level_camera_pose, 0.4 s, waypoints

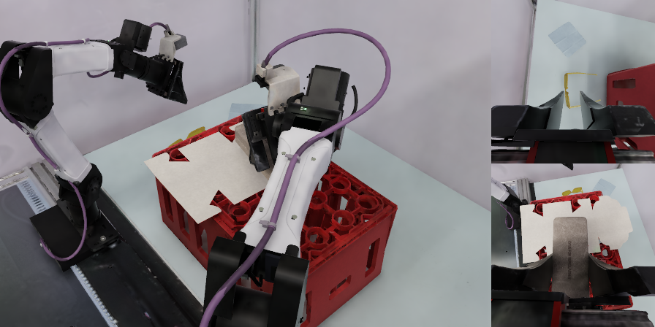R 47 510 633, -40 53 75, 88 -1 48, 67. L -172 638 1023, 65 59 48, 67 -15 -72, 34. Camera 817, 0 65 76, 100 -1 0
R512628408460553575588499548067 L457659506565559548567485428034

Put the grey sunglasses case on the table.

R547630385485555582599501517027 L478651505586549515542451424035
